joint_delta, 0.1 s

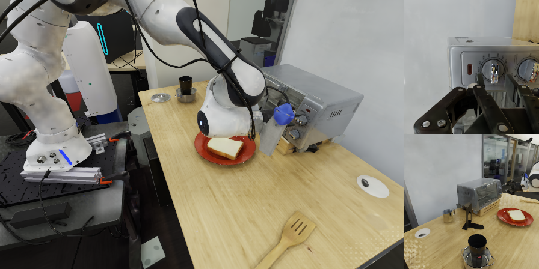R joints -15 38 -7 -99 139 135 120, 792 -226 187, 97 11 -20, -20 -3 -98, 34. Camera 351 -667 550, 20 76 -62, 97 -26 0

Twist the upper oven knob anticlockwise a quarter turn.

R507547504567512522504499
